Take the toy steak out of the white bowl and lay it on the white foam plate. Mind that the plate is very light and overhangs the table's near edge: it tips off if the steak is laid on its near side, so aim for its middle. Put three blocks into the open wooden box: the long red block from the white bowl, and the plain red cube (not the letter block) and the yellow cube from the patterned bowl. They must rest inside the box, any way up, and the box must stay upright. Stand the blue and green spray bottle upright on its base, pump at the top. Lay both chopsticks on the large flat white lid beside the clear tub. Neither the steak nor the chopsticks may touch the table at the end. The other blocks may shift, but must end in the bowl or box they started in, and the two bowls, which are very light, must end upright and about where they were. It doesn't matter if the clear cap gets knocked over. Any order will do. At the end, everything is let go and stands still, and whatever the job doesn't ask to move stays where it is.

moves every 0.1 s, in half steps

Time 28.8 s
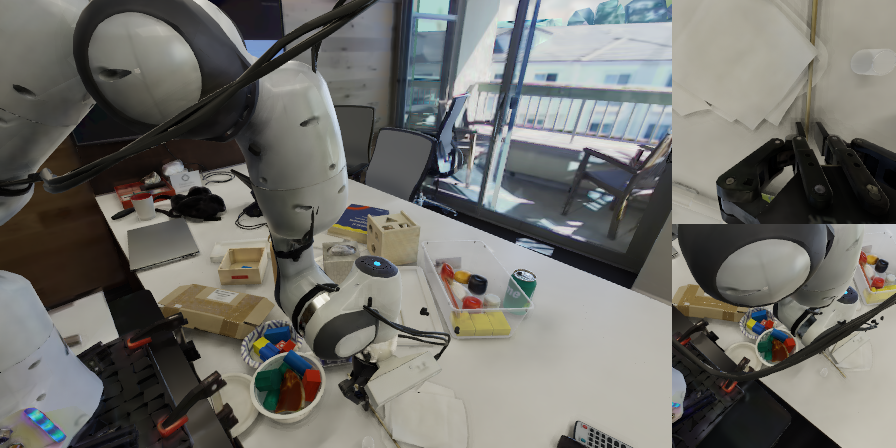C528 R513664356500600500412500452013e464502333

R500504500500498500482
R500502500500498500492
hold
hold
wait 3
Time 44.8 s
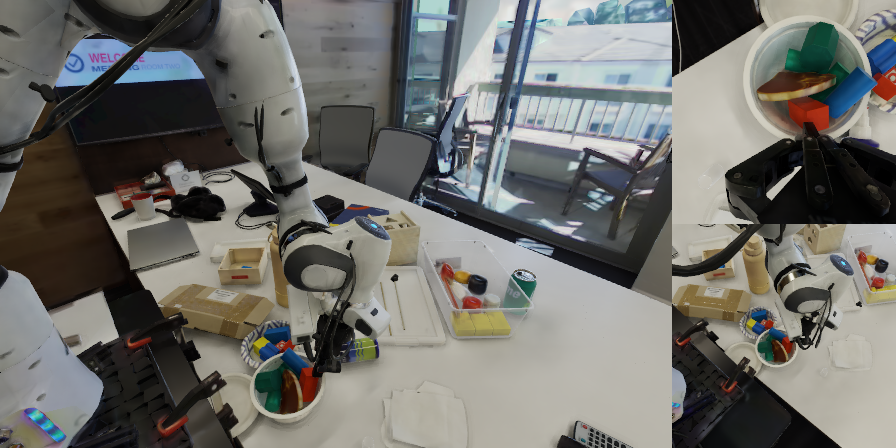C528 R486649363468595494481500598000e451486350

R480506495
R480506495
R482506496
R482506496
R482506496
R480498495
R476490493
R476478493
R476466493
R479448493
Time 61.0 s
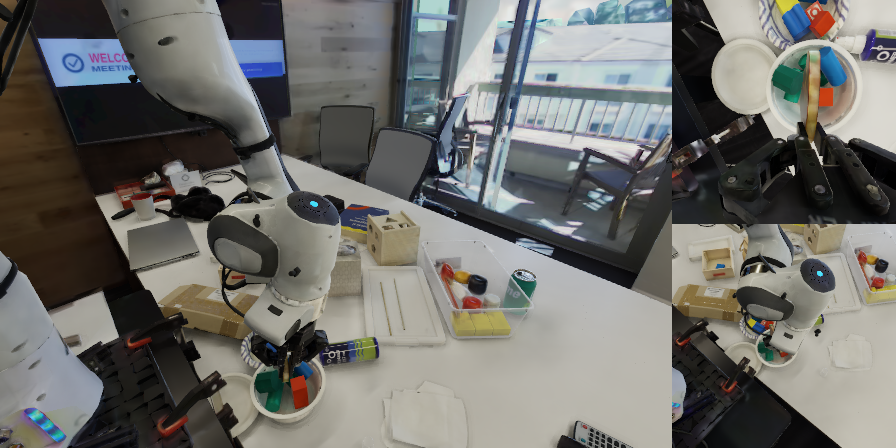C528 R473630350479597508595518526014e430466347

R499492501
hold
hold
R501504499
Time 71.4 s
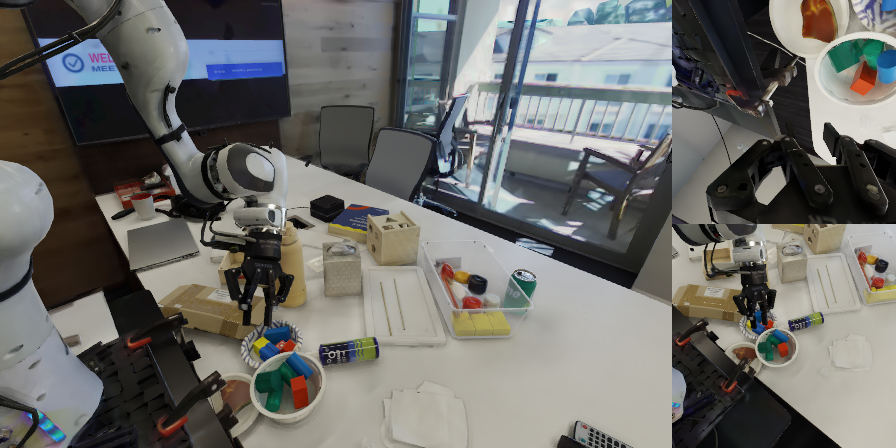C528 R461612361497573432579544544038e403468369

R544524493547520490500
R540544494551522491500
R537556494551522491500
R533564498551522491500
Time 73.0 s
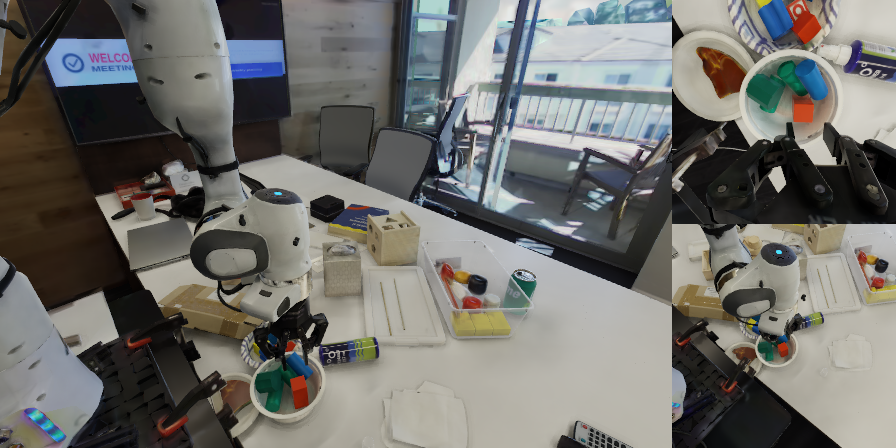C528 R477637359499600496595502532038e434471351

R511540497507504499500
R513538498507504499500
R510534498504504499500
R507528499
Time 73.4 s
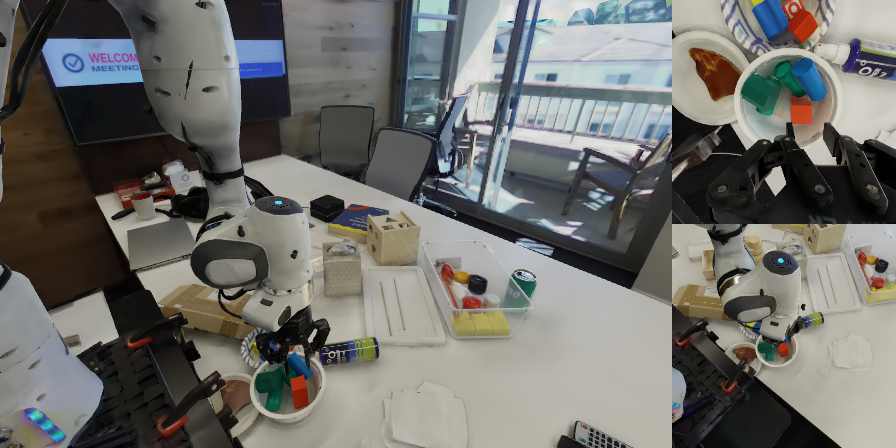C528 R478639359500600499595500531038e438473349

R504524501
R503522503
R503520503
R503520500
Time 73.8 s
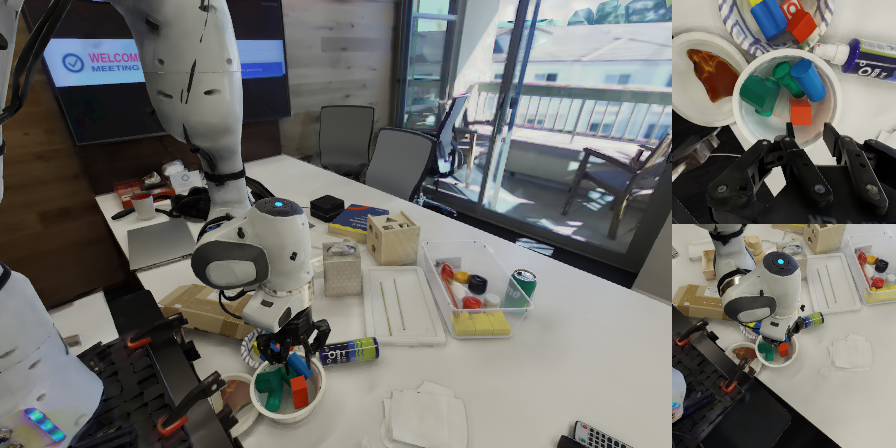C528 R478640359500600499595500530038e439474349

R504520499
R503516497
R503508497
hold
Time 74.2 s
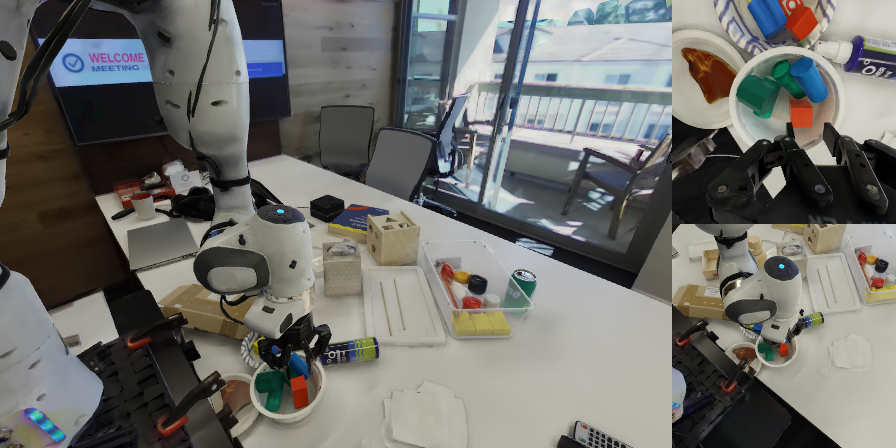C528 R478642359500600499595500530038e441476349

hold
R500494503
R499494501
R497496500
R497496500
R497496500
R497496500
R497496500
R497496500
R497496500
R497496500
R497496500
R497496500
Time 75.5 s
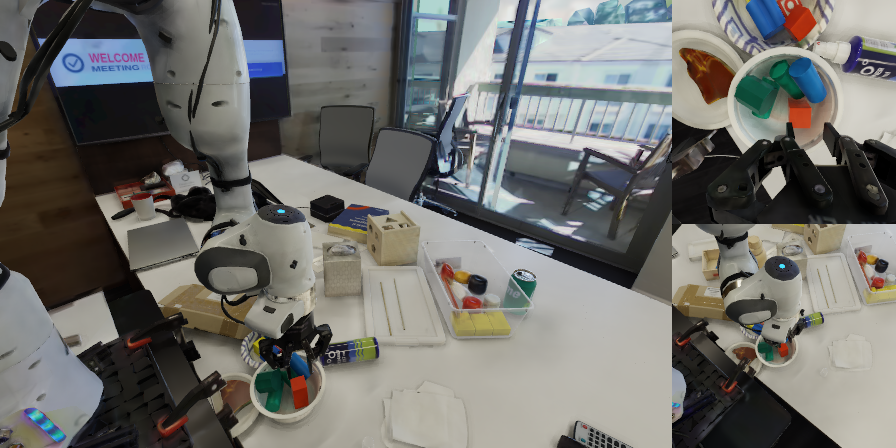C528 R478642359500600500595500530038e441476349

R497496500
hold
hold
hold
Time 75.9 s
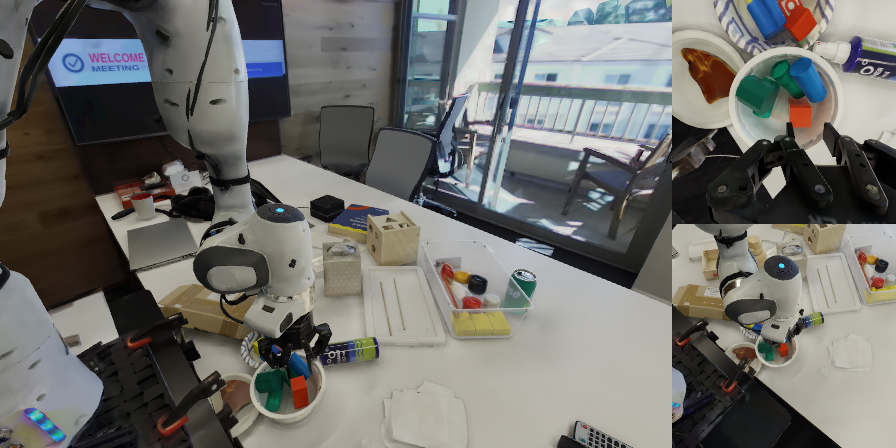C528 R478642359500600500595500530038e441476349

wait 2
R499532499500496500500
R497562497
R499580496
R503592494
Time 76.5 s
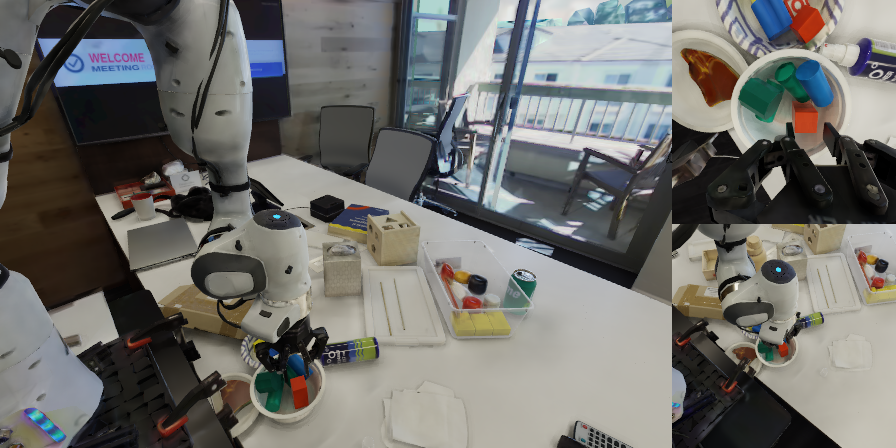C528 R476646359500600499595500531038e444478350

R510578496
R514558500
R516538501
R506532500
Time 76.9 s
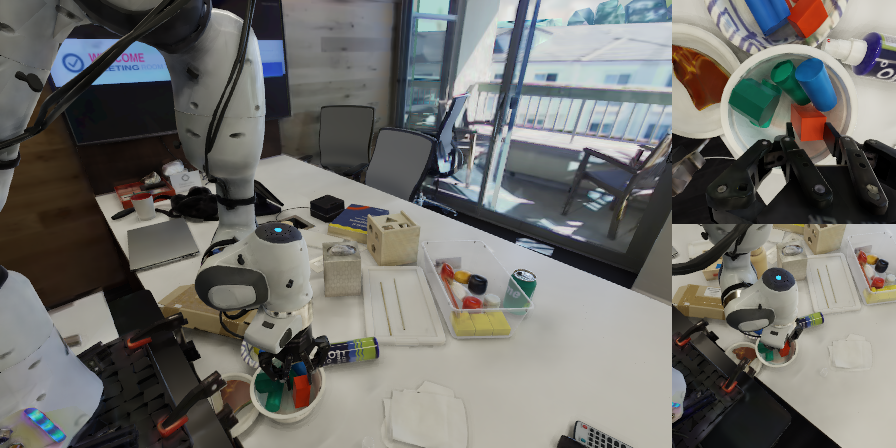C528 R478650359502600500595499531039e448483350

R501532499501496504462
R497530497501496504462
R491530494500496506465
R484532493500498506474
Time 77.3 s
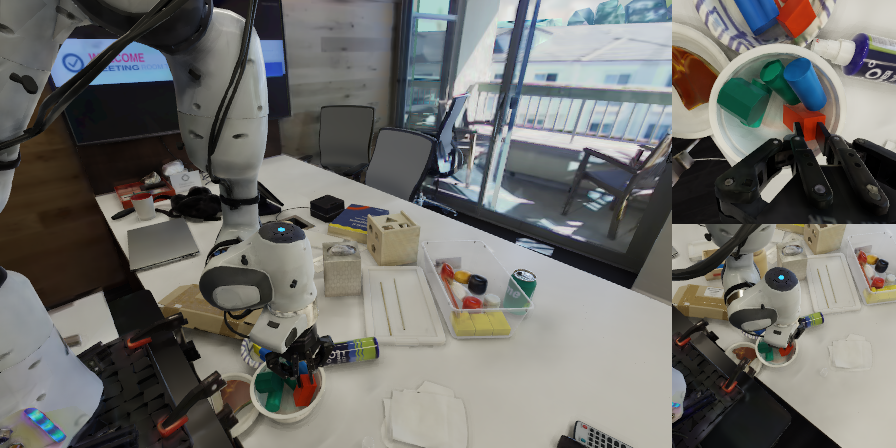C528 R481650360503600501595497532021e449483350

R479534490499498507479
R477534492499498507480
R477534492499498507481
R476534490499498507481
R476534490499498507490
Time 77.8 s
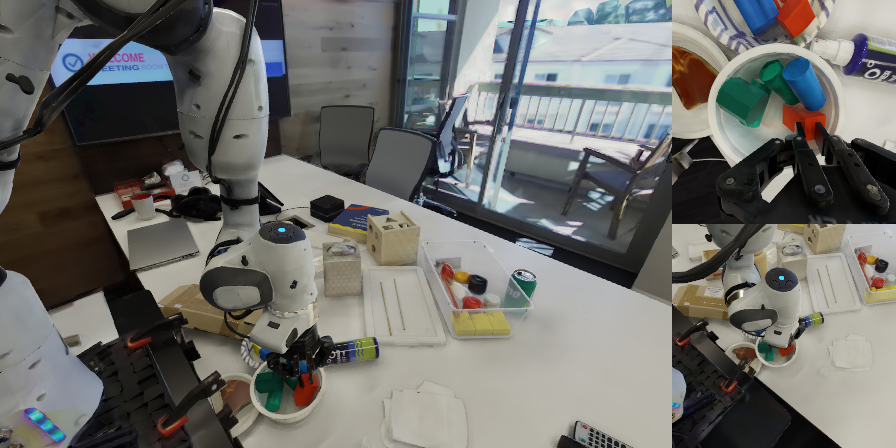C528 R481650360503600501595497532018e449483349

R476534490497498509490
R476534490496498507490
R476534490496498507490
R473526490496498507490
R470520488496498507490
R467508488496498507490
R466496486496498507490
R465478485496498507490
R465460485497498509490
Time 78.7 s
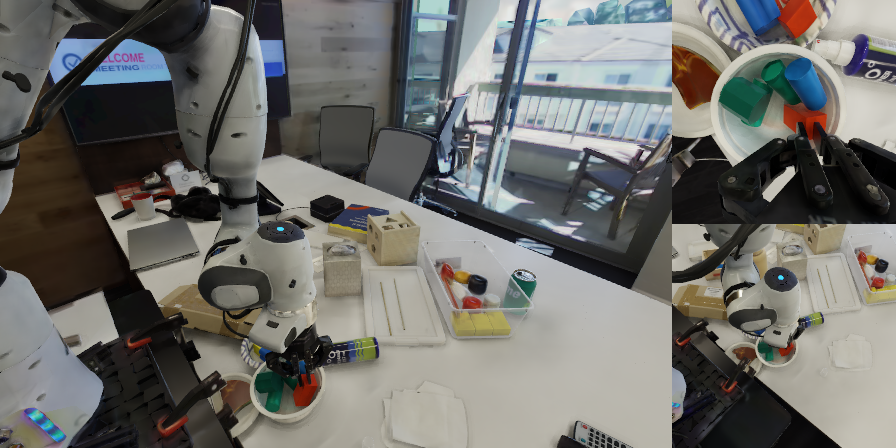C528 R480649359503600501595497532012e448482349

R466436486496498507486
R477412489497500506491
R490378493
R493354499
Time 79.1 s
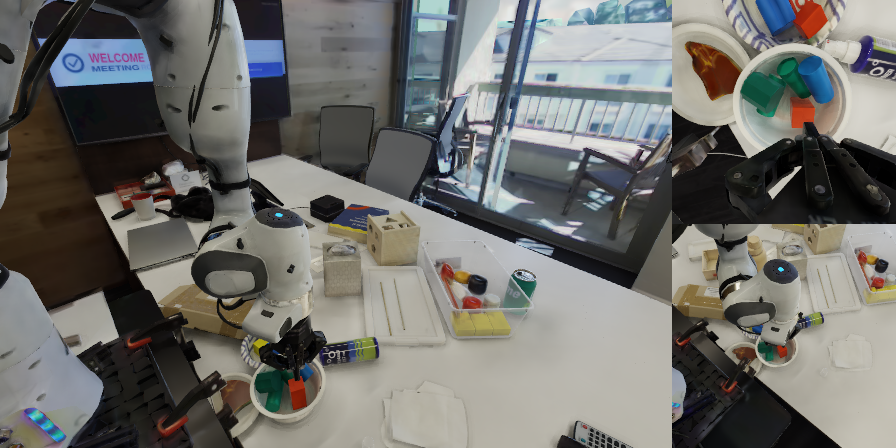C528 R477643358499600499594501533000e442476349

R493376501
R487410504
R483446503
R486472497
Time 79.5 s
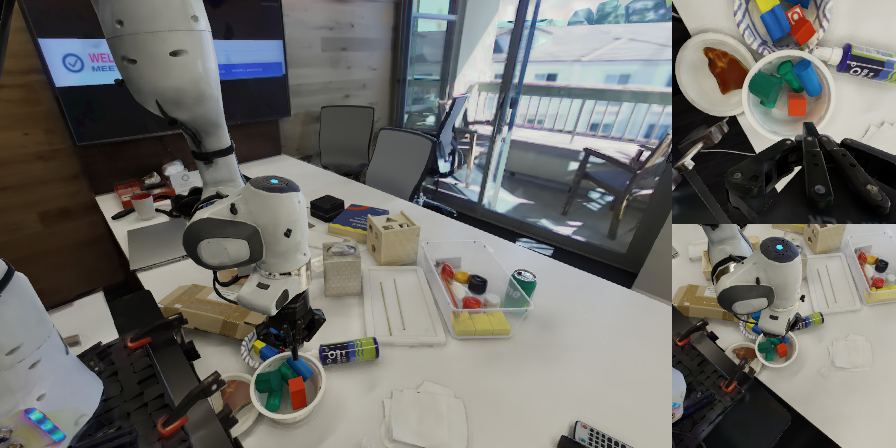C528 R477630358500600500594500533000e429466346

R491482494
R497484497
R499484501
R500486503
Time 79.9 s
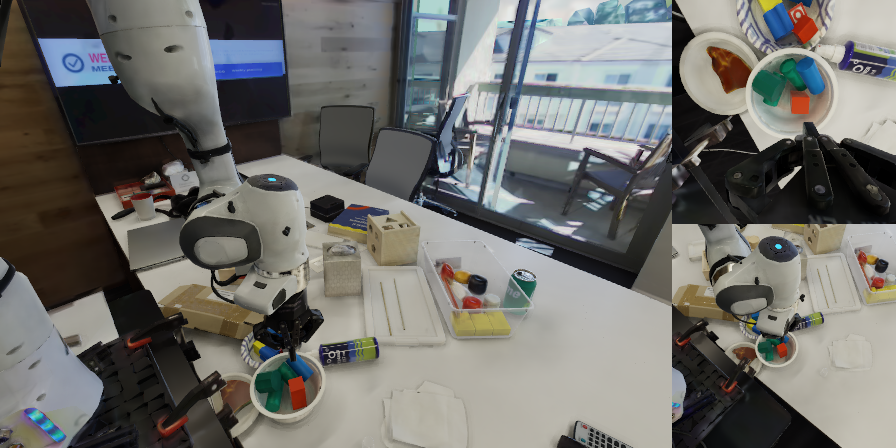C528 R476629358500600499595501532000e428465346

R500490503
R499494501
hold
hold
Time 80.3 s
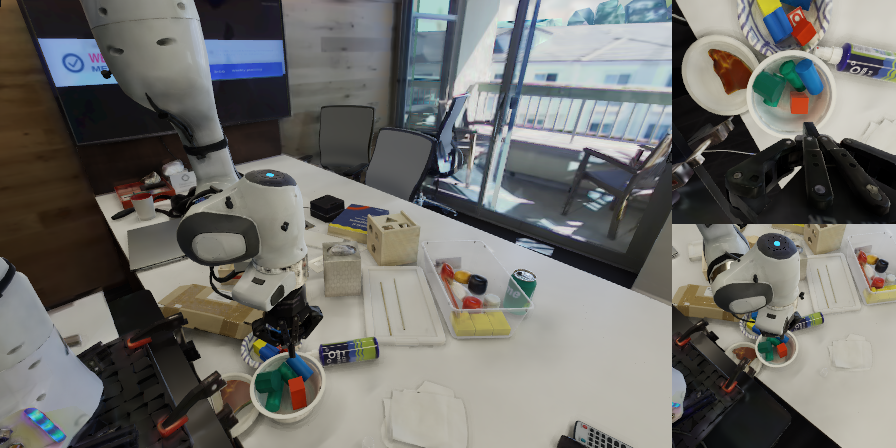C528 R476627358500600500595500532000e426464345

hold
R503504500
R503504500
R503504500
R503504500
R503504500
R503504500
R503504500
R503504500
R503504500
R503504500
R503504500
R503502500
R503502500
hold
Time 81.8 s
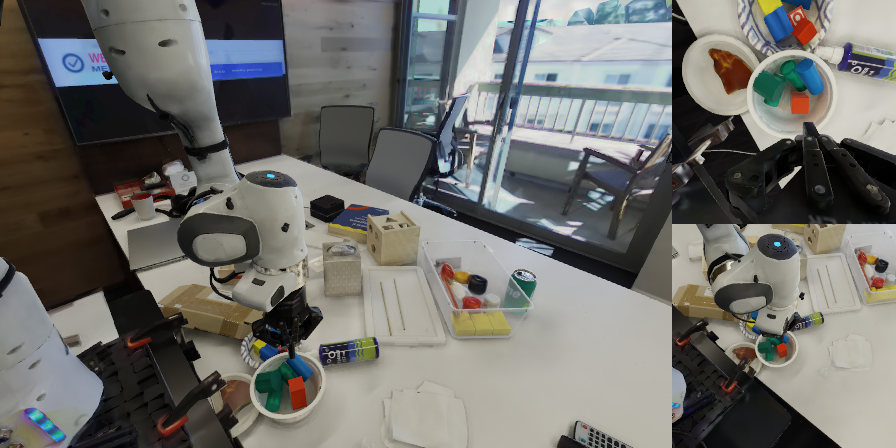C528 R476628358500600500595501532000e427464345

hold
hold
hold
R503530500501500499540
R503554500501500499540
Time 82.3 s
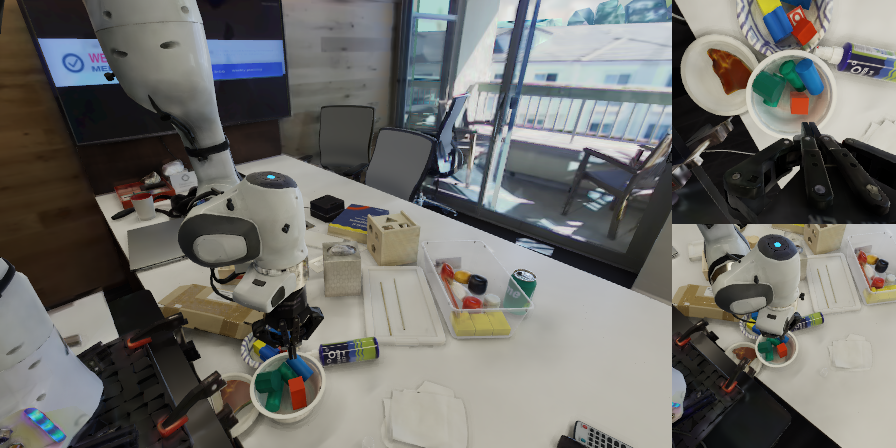C528 R476629358500600500595500532008e428465345

R504568499501498499540
R503572497500498500532
R506568500500500500524
R506556503500500500515
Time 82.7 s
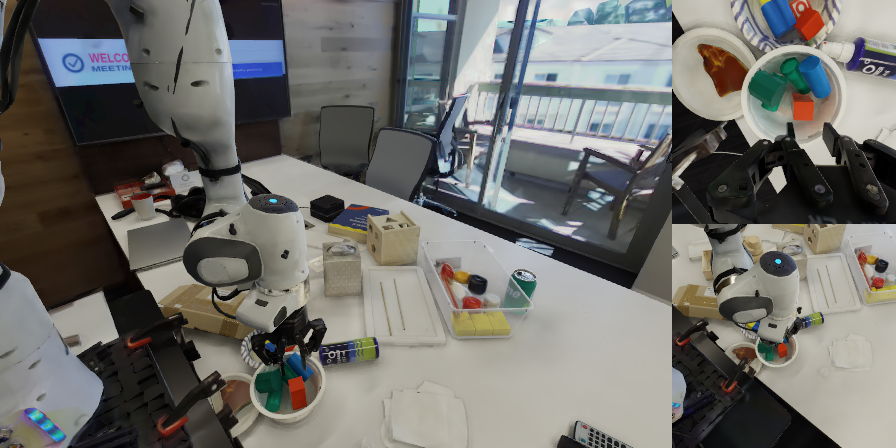C528 R476638357500600500595500532041e437472347

R506546506501500499507
R504530504
R504524504
R503520503
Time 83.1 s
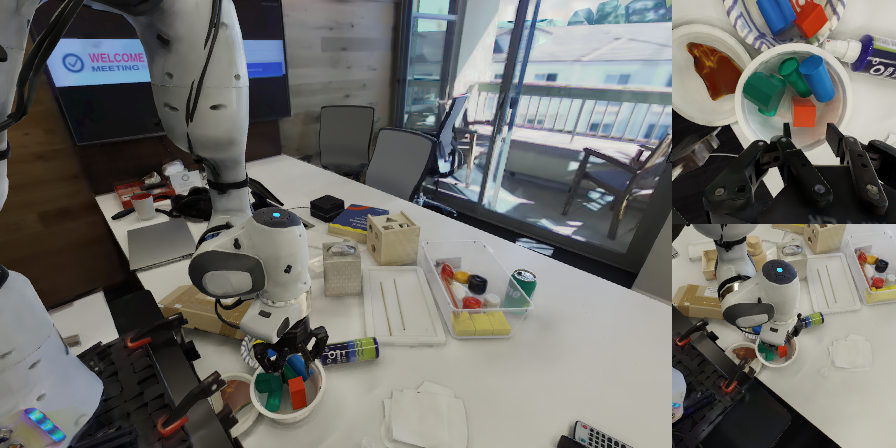C528 R477643357500600500595500532045e442476348

R503520503
R501520501
R501522501
R500518503
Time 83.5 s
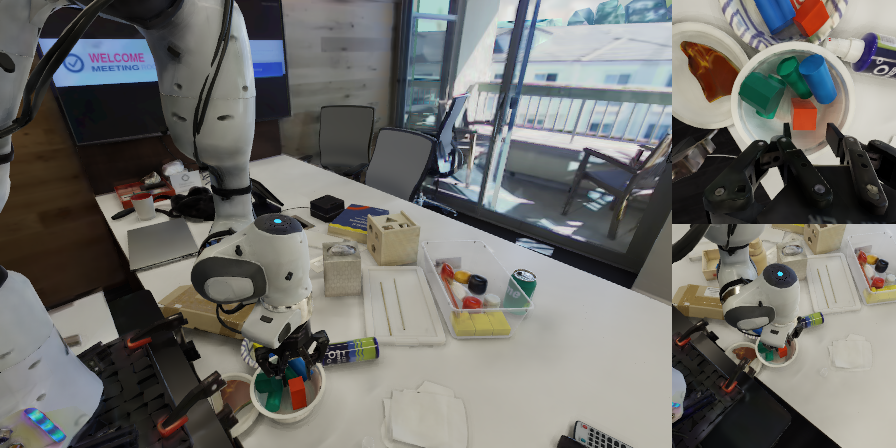C528 R477646357500600500595500532045e445478348

R500512503
R500506503
hold
hold
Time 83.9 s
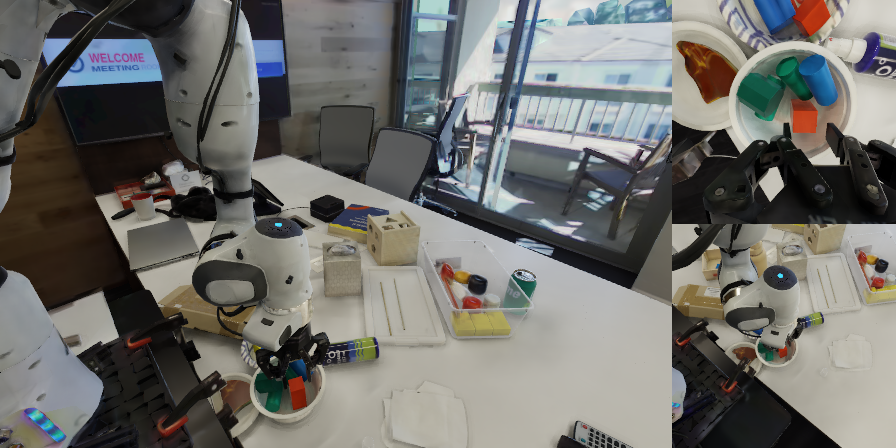C528 R477647358500600500595500532045e446480348

hold
hold
hold
hold
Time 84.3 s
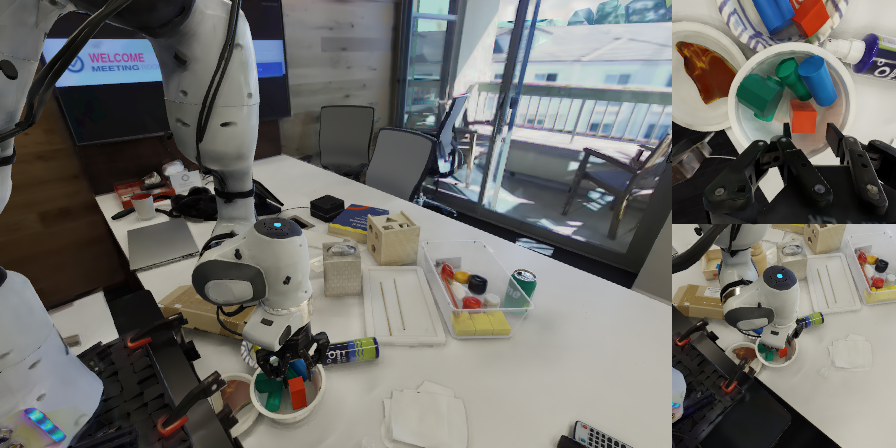C528 R477647358500600500595500532045e446480348

hold
R501512501499496501500
R504522501
R506522503500494500500
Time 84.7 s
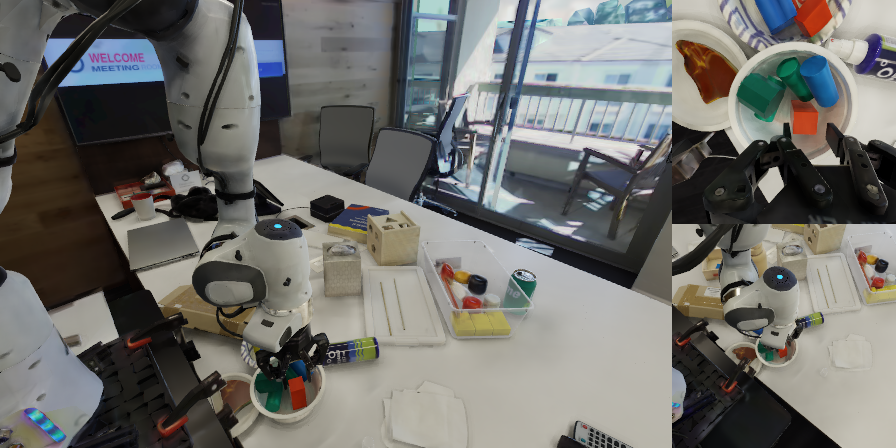C528 R477648358500600500594500534045e447481348

R507526501
R506526503
R504526501
R504520501
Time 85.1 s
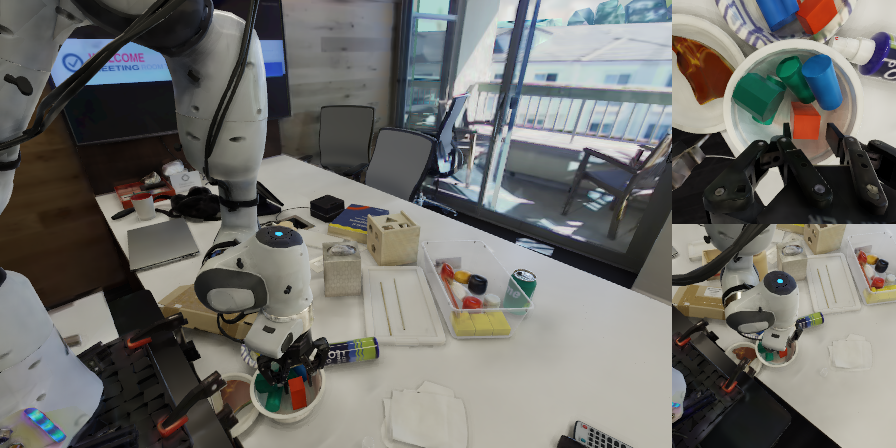C528 R477651358500600500594500535045e449484349

R504520501
R503520503
R503520503
R501514501
